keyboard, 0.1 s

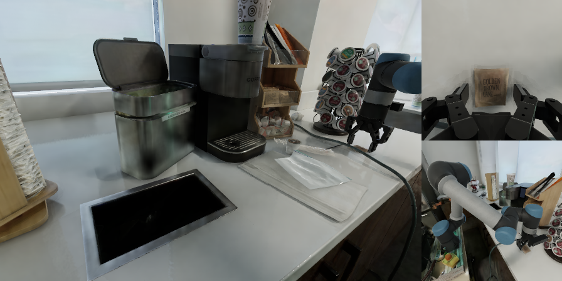R 552 299 665, 0 100 0, 45 0 -89, 62. Camera 320, 2 41 91, 100 -4 0

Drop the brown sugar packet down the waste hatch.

> x4
